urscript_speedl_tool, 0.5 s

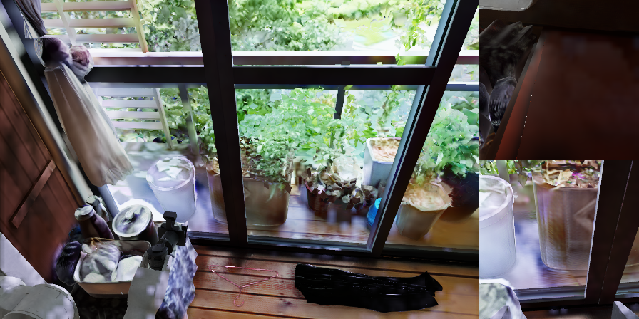R -305 1060 808, 17 35 92, 98 2 -18, 53. L -1001 862 578, -1 100 -2, -100 -1 6, 89. Camera 1707, -4 67 74, 100 7 0

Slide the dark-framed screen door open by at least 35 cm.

speedl(in_tool([0.186, 0.082, 0.107, -0.12, 0.18, 0.02]), a=5) # right
rq_move(150) # right
speedl(in_tool([0.000, 0.000, 0.000, 0.00, 0.00, 0.00]), a=5) # left
rq_move(2) # left
